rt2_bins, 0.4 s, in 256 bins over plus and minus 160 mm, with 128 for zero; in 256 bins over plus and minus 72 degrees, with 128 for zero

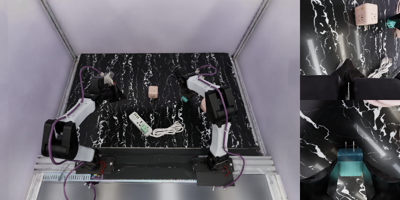R 400 -206 27, 34 -35 -87, -70 -72 1, 41. L 338 162 120, 56 -57 -60, -13 -77 62, 0. Camera -161 1 955, 50 2 -87, 1 -100 -2

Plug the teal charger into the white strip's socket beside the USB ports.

0 128 128 129 127 127 128 63 128 128 128 128 128 128 255
